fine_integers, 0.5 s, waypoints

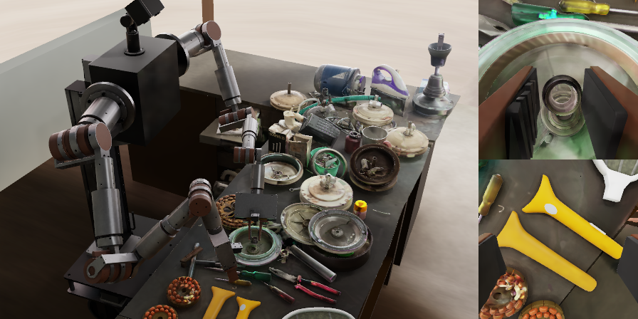R 469 -452 180, 28 1 -96, 59 -79 16, 72. L 455 -180 67, 20 -71 -67, -96 -26 -1, 24. Camera 872 -1471 1313, -28 77 -56, 94 34 0
46902,-45218,18006,28741,9768,4123,7186,45468,-18045,6673,19817,-15188,8836,2440

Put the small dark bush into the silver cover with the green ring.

46741,-45332,17844,28734,9763,4104,7186,45429,-18460,4413,19809,-15172,8827,508
